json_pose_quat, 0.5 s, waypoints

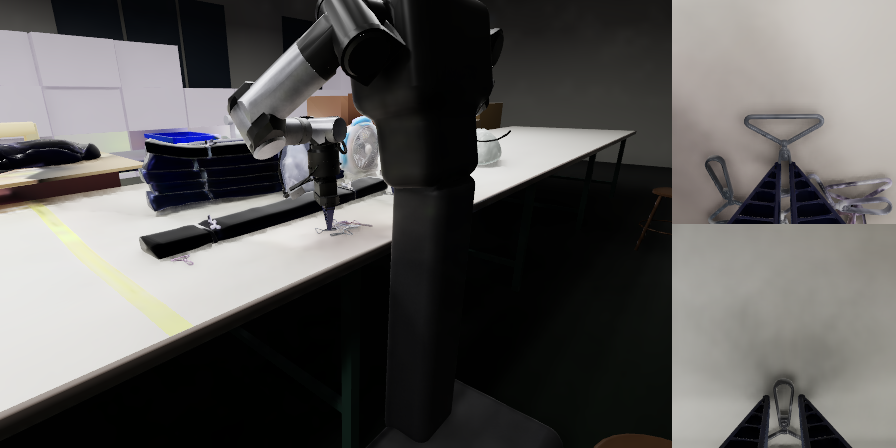R 343 -449 12, -1 0 -100, -1 100 0, 21. L 248 34 13, 0 0 -100, 85 -53 0, 8. Camera -503 790 372, 65 -69 -31, -73 -69 -1
{"right": {"position": [0.343, -0.449, 0.012], "rotation": [0.003, 0.007, -1.000, -0.001], "gripper": 0.021}, "left": {"position": [0.248, 0.034, 0.013], "rotation": [0.001, 0.874, 0.486, -0.001], "gripper": 0.008}}

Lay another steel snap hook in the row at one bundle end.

{"right": {"position": [0.342, -0.447, 0.035], "gripper": 0.022}, "left": {"position": [0.248, 0.036, 0.039], "rotation": [0.000, 0.874, 0.487, -0.001], "gripper": 0.000}}
